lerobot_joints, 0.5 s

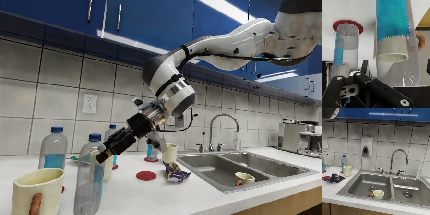R joints -32 35 73 -131 53 167 -113, 445 444 147, 0 79 -62, -100 0 0, 87. Camera 32 441 271, 91 -40 6, -40 -91 8
{"j1.pos": -32.4, "j2.pos": 34.6, "j3.pos": 73.4, "j4.pos": -131.4, "j5.pos": 53.2, "j6.pos": 166.6, "j7.pos": -113.1, "grip.pos": 100}

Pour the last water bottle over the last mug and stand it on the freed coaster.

{"j1.pos": -27.1, "j2.pos": 40.7, "j3.pos": 70.2, "j4.pos": -128.6, "j5.pos": 53.1, "j6.pos": 170.6, "j7.pos": -115.4, "grip.pos": 99}
